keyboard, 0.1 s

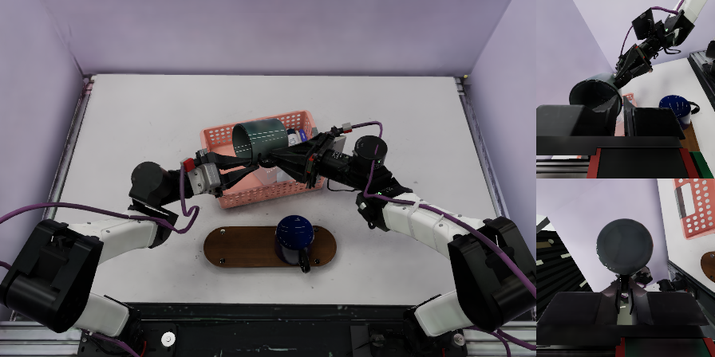R 11 690 471, -89 5 45, -11 94 -34, 13. L -39 704 458, 95 -18 24, 30 41 -86, 8. Camera 952, -1 86 52, 100 1 0

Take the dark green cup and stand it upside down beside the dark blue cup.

R> x13 L> z25
